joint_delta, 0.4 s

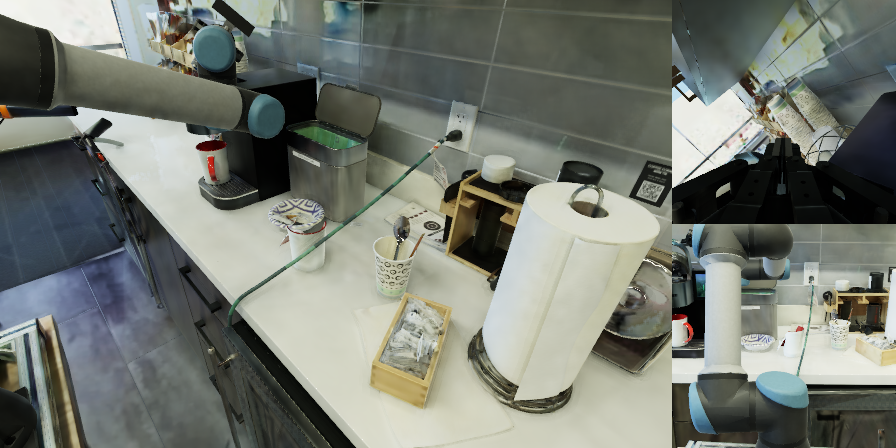R joints -176 -61 82 -195 -32 35, 685 392 435, 47 88 -5, 66 -39 -64, 1. Camera 225 -577 555, 55 63 -55, 75 -66 1

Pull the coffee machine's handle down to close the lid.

R508467558460488423499
